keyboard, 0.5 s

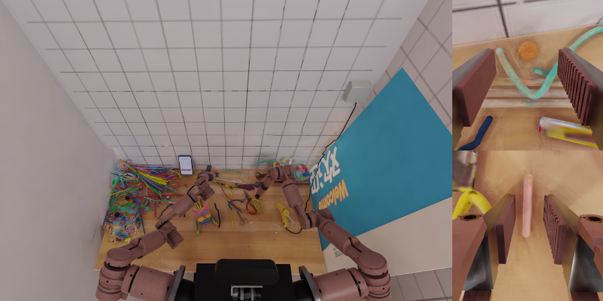R 172 1347 612, -13 99 10, 62 0 78, 22. L -111 1317 756, 11 78 61, 98 -1 -18, 46. Camera 1364, -1 82 57, 100 2 0

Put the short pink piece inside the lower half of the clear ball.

R> d1 w1 x8 L> x1
